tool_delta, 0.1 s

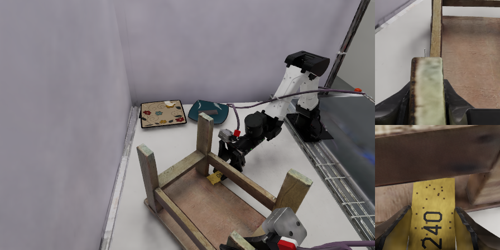R 109 599 499, -79 32 -52, -54 3 84, 37. L 76 418 182, -67 10 74, 74 -3 67, 19. Camera 644, 0 61 79, 100 0 0

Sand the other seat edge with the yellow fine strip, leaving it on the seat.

R468502494498485504463 L497500500502498497481
